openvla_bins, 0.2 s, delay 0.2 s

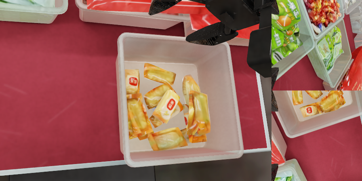R 55 -113 508, -63 14 77, -75 -36 -55, 92. L -486 -15 347, 18 -57 80, 84 51 18, 92. Camera 699, 33 -20 -92

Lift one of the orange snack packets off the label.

138 140 145 135 143 107 255 128 128 128 128 128 128 255
